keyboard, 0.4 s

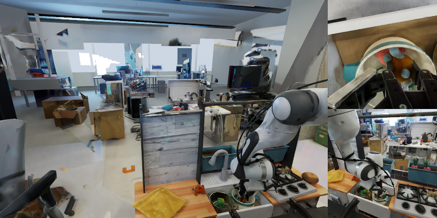R 460 742 688, 0 100 -1, -100 0 -2, 31. Camera 711, 0 28 96, 100 0 0

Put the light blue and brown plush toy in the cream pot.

> x31
